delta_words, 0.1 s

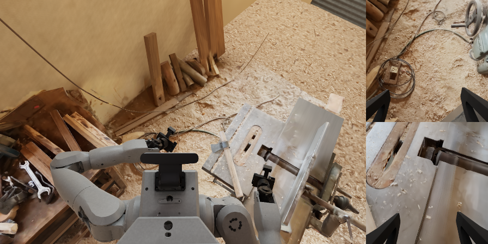R 486 1216 359, 32 69 65, 94 -14 -32, 63. L -51 1228 582, 35 77 54, 80 5 -59, 80. Camera 1397, 2 86 50, 100 -3 0

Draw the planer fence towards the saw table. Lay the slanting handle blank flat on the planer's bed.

R right 15 up 5 near 14 tipaway 1 cw 2 tipleft 1 open 1 L left 41 up 4 near 5 tipaway 1 ccw 5 tipright 1 open 6
